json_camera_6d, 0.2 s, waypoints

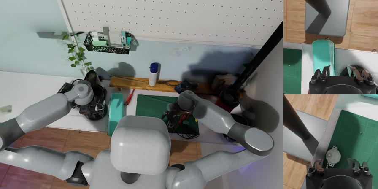R 148 194 1131, -30 56 78, -28 -83 49, 68. L -254 128 990, 4 49 87, -100 4 2, 47. Camera 1119, 2 -56 -83
{"right": {"position": [0.148, 0.194, 1.131], "rotation": [-0.912, 0.071, -0.404, -0.279, -0.829, 0.485], "gripper": 0.068}, "left": {"position": [-0.254, 0.128, 0.990], "rotation": [0.025, 0.873, -0.488, -0.999, 0.040, 0.020], "gripper": 0.047}}

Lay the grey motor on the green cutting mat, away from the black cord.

{"right": {"position": [0.157, 0.195, 1.131], "rotation": [-0.927, 0.044, -0.371, -0.253, -0.806, 0.535], "gripper": 0.069}, "left": {"position": [-0.255, 0.128, 0.990], "rotation": [0.026, 0.873, -0.487, -0.999, 0.043, 0.023], "gripper": 0.047}}
